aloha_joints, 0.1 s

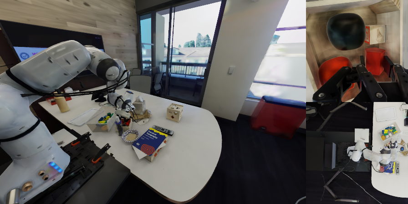R joints -20 61 26 -106 -14 152 -14, 539 141 35, -18 28 -94, -35 88 33, 38. Camera -6 -540 655, 78 45 -44, 49 -87 -1
[-0.343, 1.062, 0.460, -1.858, -0.251, 2.651, -0.237, 0.43]

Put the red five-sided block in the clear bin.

[-0.342, 1.063, 0.460, -1.857, -0.253, 2.651, -0.237, 0.44]
